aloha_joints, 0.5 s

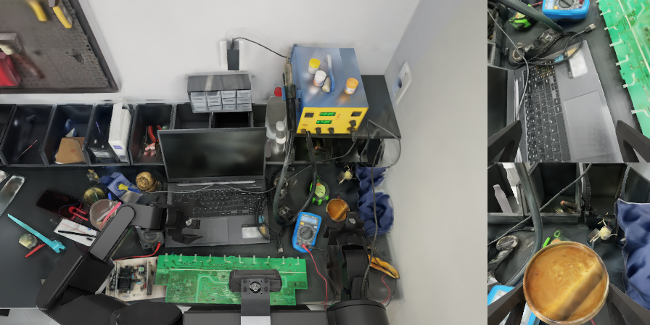R joints 14 9 -14 -123 -16 7 43, 363 -283 136, 92 2 -38, 1 -100 -1, 69. L joints 28 -49 -30 109 37 -65 -34, 337 146 172, 14 -73 -67, -91 17 -38, 84. Camera -22 20 1180, 49 -1 -87, -2 -100 0
[0.493, -0.856, -0.526, 1.908, 0.654, -1.135, -0.600, 0.84, 0.251, 0.161, -0.237, -2.149, -0.282, 0.120, 0.755, 0.69]

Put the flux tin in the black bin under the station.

[0.493, -0.857, -0.526, 1.908, 0.654, -1.135, -0.600, 0.85, -0.116, 0.162, -0.174, -1.723, -0.196, 0.133, 0.601, 0.62]
